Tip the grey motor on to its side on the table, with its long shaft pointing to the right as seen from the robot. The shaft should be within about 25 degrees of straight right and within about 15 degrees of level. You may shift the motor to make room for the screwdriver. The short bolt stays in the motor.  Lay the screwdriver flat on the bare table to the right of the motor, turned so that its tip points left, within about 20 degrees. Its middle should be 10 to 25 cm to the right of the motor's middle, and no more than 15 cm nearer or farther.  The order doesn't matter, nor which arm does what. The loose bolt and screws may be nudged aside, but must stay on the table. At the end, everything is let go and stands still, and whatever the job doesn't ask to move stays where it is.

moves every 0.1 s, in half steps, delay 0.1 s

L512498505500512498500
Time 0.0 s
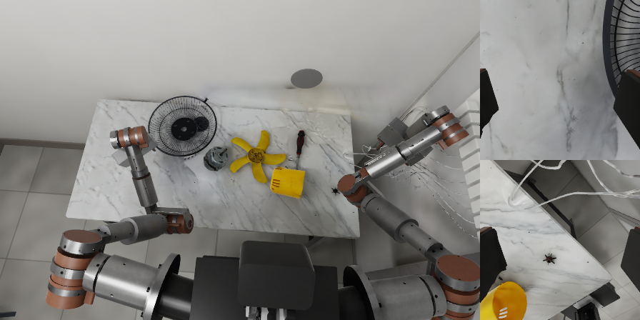C568 R631760365498600503566503425072e587738328 L408790379502597526580483557072e433771309

R496496502 L519492509502522496500
R496496502 L539486515503540492500
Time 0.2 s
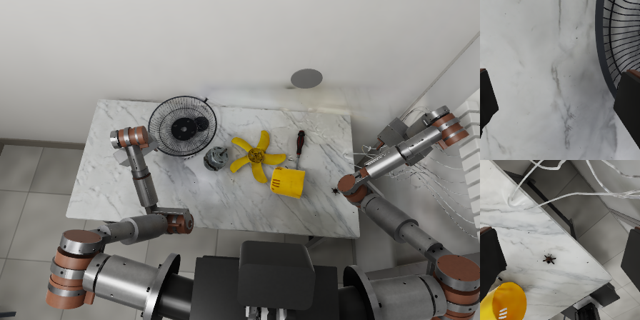C568 R631760365498600503566503425072e587738328 L411790380505597525584482552072e432771309

R498496502 L557482518505558490500e465500521
R498496502 L567480517511568487500e461504515
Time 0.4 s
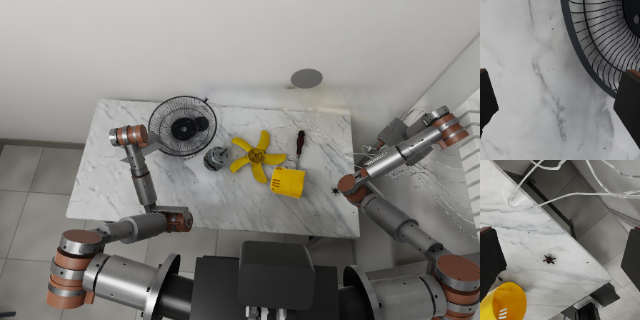C568 R631760365498600503566503425072e587738328 L417789381514596525591477535072e431770311

R498496502 L571480513517572485500
L575480505521570484500
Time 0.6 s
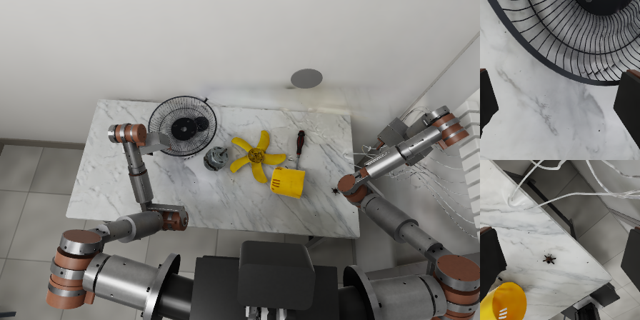C568 R631760365498600503566503425072e587738328 L429786383530592524595469499072e427771312

L574480501525570484500
L574480497529568482500e459514493
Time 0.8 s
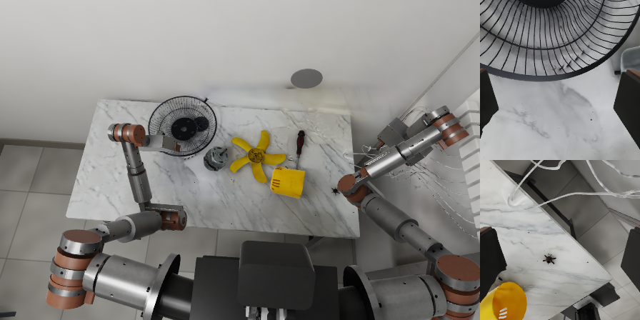C568 R631760365498600503566503425072e587738328 L438784383543588522588464470072e425771312

L574478493533568482500e453516489
L571482485537566483500
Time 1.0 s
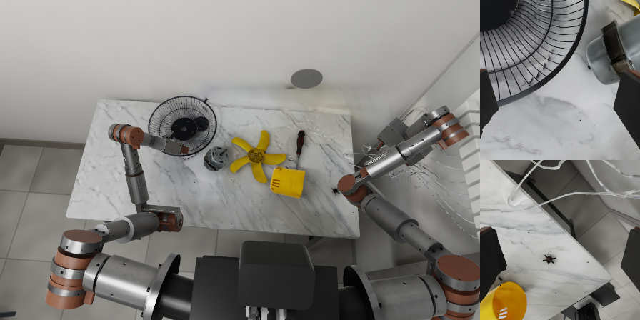C568 R631760365498600503566503425072e587738328 L445783383553583520578462450072e422773311

L571482483541560481500
L571484481545556481500
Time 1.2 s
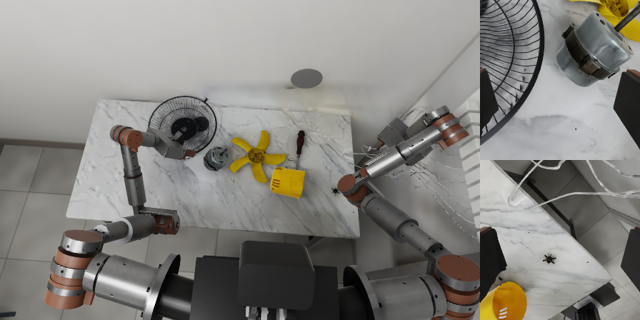C568 R631760365498600503566503425072e587738328 L456780380566573516554469422072e419775309

L569484479547554481500
L559486480541544483500e468516474
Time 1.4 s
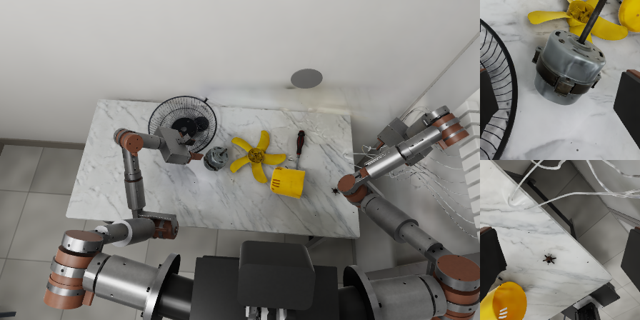C568 R631760365498600503566503425072e587738328 L465778378576564514533481408072e417776306

L549486482539536485500e468514478
L527496486525524490500
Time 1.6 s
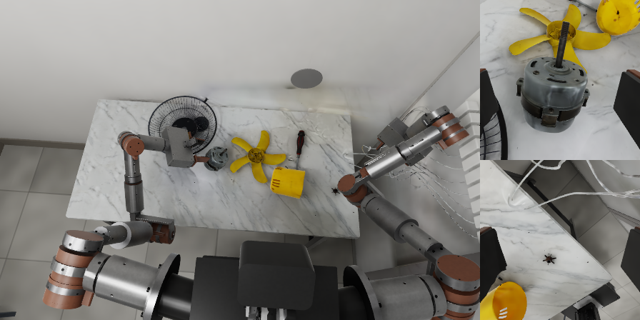C568 R631760365498600503566503425072e587738328 L470776376580558513522490403072e415777304

L514498493514512495500
L502498500508504499500
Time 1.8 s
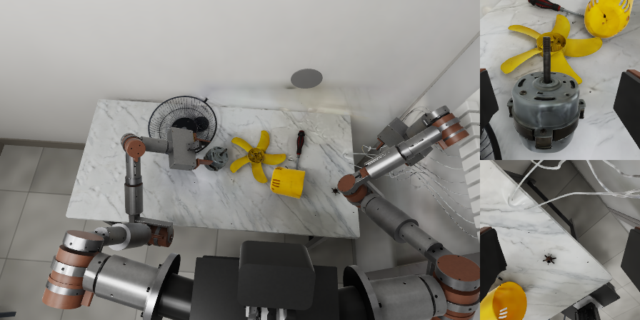C568 R631760365498600503566503425072e587738328 L473776375584554511514498401072e414778302

L494498502
L494498504
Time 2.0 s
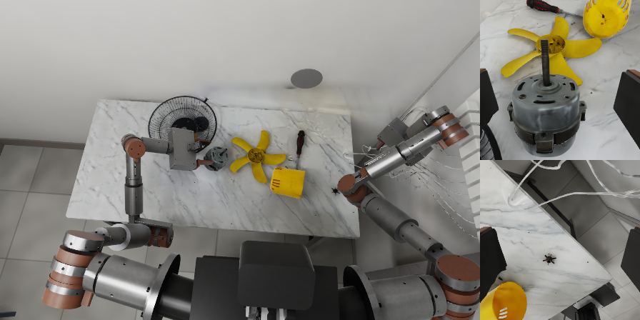C568 R631760365498600503566503425072e587738328 L473776374584553510513499401072e414778302

L494500502
L494498502
L492498505
L496500502
hold
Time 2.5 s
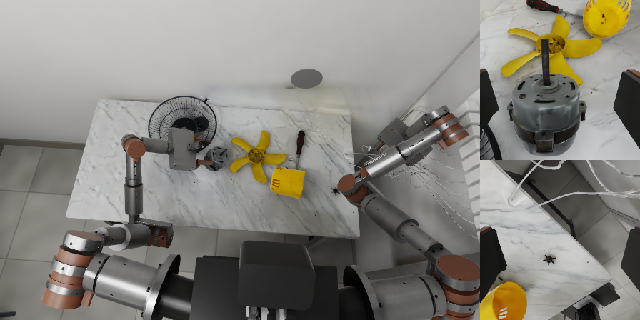C568 R631760365498600503566503425072e587738328 L473776375584554511513499401072e414778302

hold
hold
L509506507500498500486
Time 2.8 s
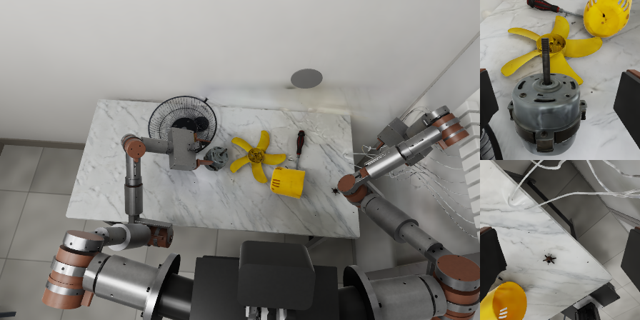C568 R631760365498600503566503425072e587738328 L473776375584554511513499401072e414778302

L517510513500498500486
L531518514500498500482
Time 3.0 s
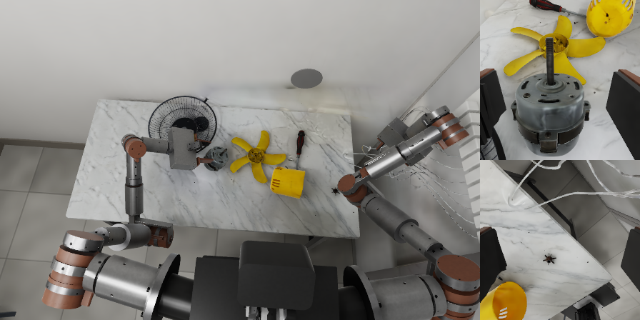C568 R631760365498600503566503425072e587738328 L474777376583554512514499401061e414778302

L539524515500498500485
L541526511500500500486e494502498
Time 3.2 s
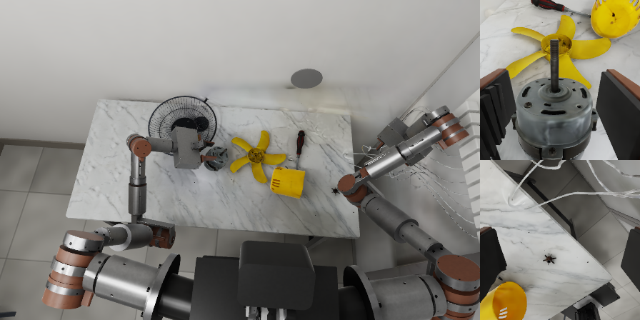C568 R631760365498600503566503425072e587738328 L478780378583554513516499401046e416778302

L541526511500498500489e488504499
L534526506
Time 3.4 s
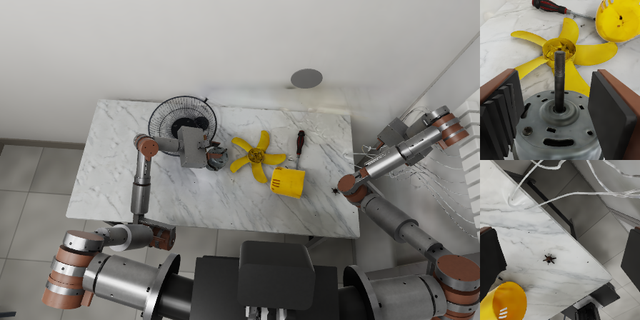C568 R631760365498600503566503425072e587738328 L483782380583554514516500401037e416778301

L530520502
L518512503
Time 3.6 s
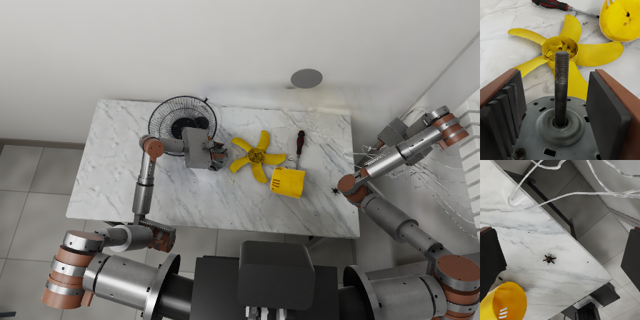C568 R631760365498600503566503425072e587738328 L486785380583554514517500401036e417779301

L508506501e474500506
L504502500500502500464e467502508
